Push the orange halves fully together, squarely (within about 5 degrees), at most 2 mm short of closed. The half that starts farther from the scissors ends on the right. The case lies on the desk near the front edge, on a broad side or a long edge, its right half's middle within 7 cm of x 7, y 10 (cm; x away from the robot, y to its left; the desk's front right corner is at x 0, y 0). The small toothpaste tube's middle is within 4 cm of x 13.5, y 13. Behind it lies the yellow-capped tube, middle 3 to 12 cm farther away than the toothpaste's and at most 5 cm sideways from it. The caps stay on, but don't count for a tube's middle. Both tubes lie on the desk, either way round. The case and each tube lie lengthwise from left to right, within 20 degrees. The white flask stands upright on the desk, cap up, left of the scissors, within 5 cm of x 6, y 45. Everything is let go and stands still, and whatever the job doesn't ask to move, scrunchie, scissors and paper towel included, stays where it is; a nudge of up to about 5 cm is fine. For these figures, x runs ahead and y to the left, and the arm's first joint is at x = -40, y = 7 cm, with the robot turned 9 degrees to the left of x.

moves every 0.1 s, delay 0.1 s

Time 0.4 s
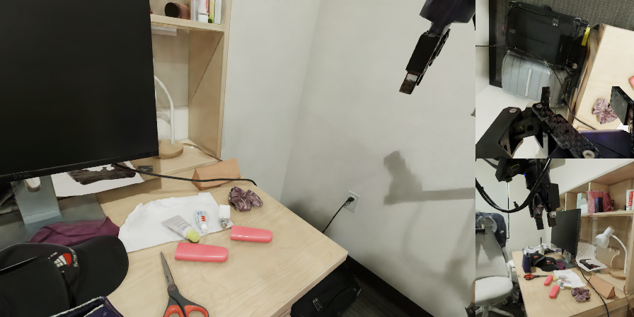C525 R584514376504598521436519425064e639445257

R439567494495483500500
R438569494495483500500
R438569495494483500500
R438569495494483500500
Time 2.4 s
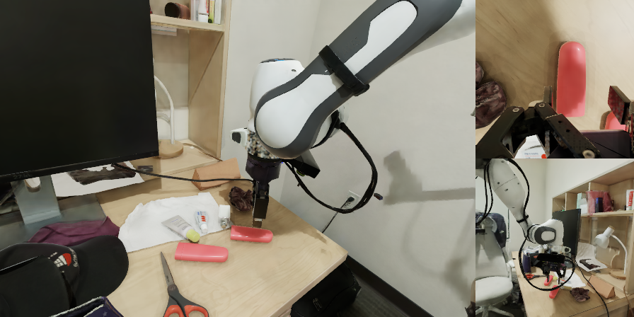C525 R517593367502600501494501400062e586458301

R495498502
R496499501
R498500501
hold
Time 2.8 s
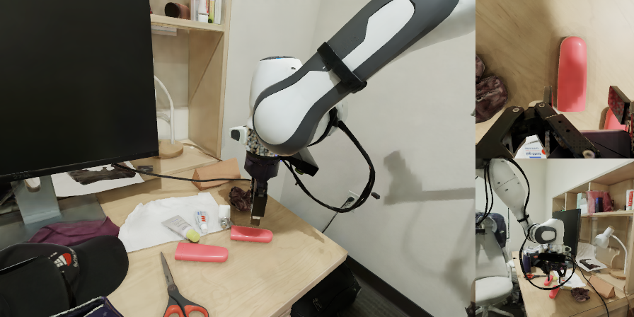C525 R516592367500600500495500400062e586458301

hold
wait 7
R500510499
R499520499
R498531500
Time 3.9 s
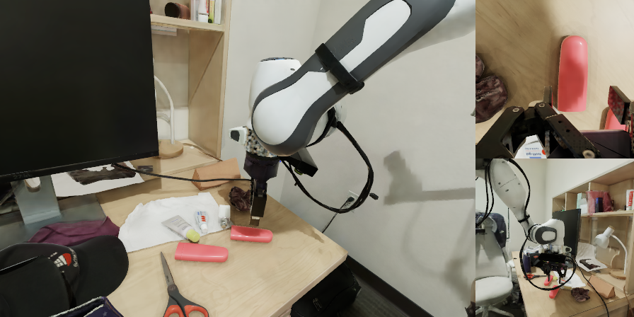C525 R516593367501600500495500400062e586459302

R497539502
R495537504
R494532505
R494524505
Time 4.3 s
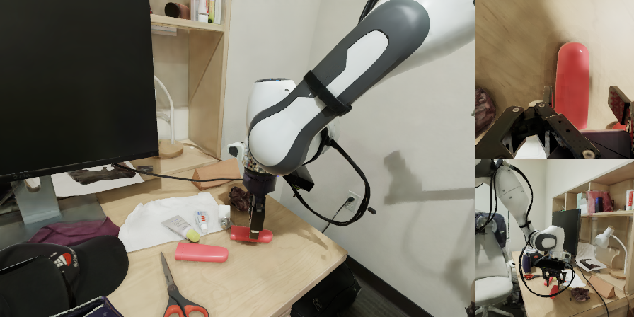C525 R516603366502600498495498400062e582463305

R494516505502500502500
R495509505502500502500
R495504505502500502500
R496502504502500502500
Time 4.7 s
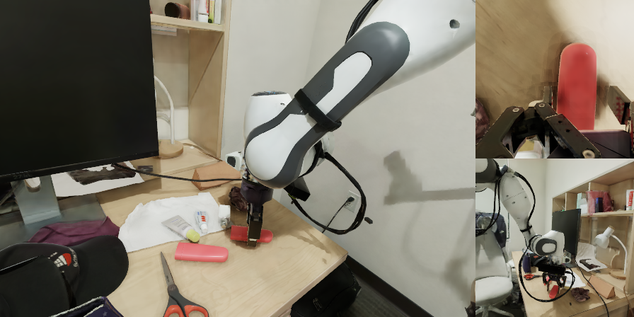C525 R516608366502600498495498400062e580465307

R496501504502500502500
R497501503502500502500
R497502503502500502500
R498502502
